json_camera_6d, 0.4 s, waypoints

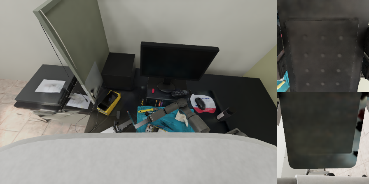R -3 211 746, -89 46 -4, 9 25 96, 94. L -47 190 756, 89 -46 5, -8 -25 -96, 72. Base. Camera 910, 0 -56 -83
{"right": {"position": [-0.003, 0.211, 0.746], "rotation": [-0.454, -0.852, 0.261, 0.088, 0.249, 0.964], "gripper": 0.094}, "left": {"position": [-0.047, 0.190, 0.756], "rotation": [-0.457, -0.851, 0.258, -0.079, -0.250, -0.965], "gripper": 0.072}, "base": [0.000, 0.000, 0.000]}

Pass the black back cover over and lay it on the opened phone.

{"right": {"position": [-0.015, 0.218, 0.746], "rotation": [-0.454, -0.851, 0.265, 0.091, 0.252, 0.963], "gripper": 0.094}, "left": {"position": [-0.047, 0.190, 0.757], "rotation": [-0.457, -0.851, 0.259, -0.079, -0.251, -0.965], "gripper": 0.067}, "base": [0.000, 0.000, 0.000]}
